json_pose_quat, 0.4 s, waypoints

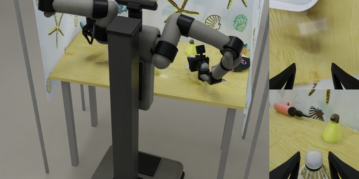R 402 -186 64, 76 63 -14, 64 -77 1, 44. L 286 337 130, 1 -1 -100, -100 9 -1, 56. Base. Camera -1504 -575 1332, 74 28 -61, 35 -94 0
{"right": {"position": [0.402, -0.186, 0.064], "rotation": [0.221, -0.708, -0.260, -0.618], "gripper": 0.044}, "left": {"position": [0.286, 0.337, 0.130], "rotation": [0.000, 0.675, -0.737, 0.004], "gripper": 0.056}, "base": [0.000, 0.000, 0.000]}

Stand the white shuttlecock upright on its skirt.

{"right": {"position": [0.398, -0.186, 0.066], "rotation": [0.225, -0.708, -0.261, -0.616], "gripper": 0.045}, "left": {"rotation": [0.001, 0.676, -0.737, 0.004]}}
